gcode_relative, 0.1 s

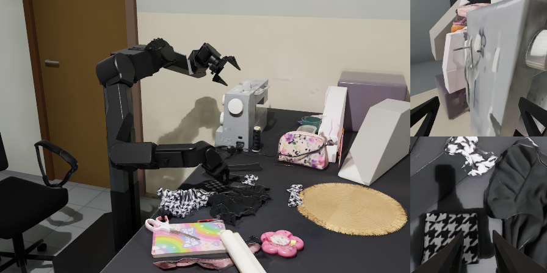R 480 -239 41, 31 40 -86, 79 -62 -1, 36. L 346 300 333, 79 0 -61, -61 -3 -79, 99. Camera 948 -1725 793, -32 88 -34, 94 34 0

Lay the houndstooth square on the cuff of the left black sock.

T1 G91 G1 X0.5 Y0.1 Z0.1 A0.0 B0.0 C0.0 S36.3
T2 G91 G1 X0.0 Y0.0 Z0.0 A0.0 B0.0 C0.0 S99.1
